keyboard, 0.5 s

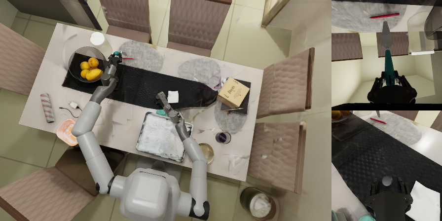R -56 1314 325, -44 57 69, 84 0 54, 60. L -333 1110 574, 8 44 89, -100 -1 9, 29. Camera 1354, 0 99 16, 100 0 0

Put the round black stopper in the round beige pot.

R> a2 f14 w4 x41 L> a2 f11 s26 k1 x29
